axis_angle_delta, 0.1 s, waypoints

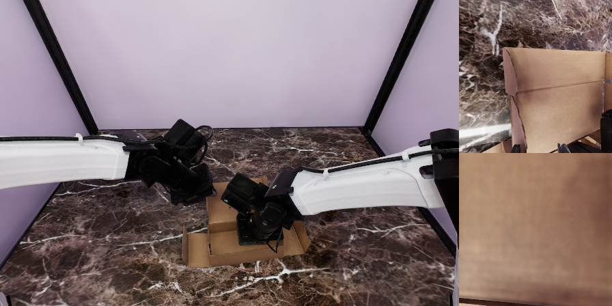R 240 -52 16, 29 13 -95, 11 -99 -10, 0. L 305 61 105, 33 -41 -85, 11 -88 46, 28. Camera -87 1 580, 76 0 -65, 0 -100 -1

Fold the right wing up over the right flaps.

right position: -0.6 -0.3 -0.7; rotation: -0.36 0.93 0.12 2.1
left position: 0.1 -0.3 0.0; rotation: 0.88 0.33 -0.34 0.5; gripper: 2.8
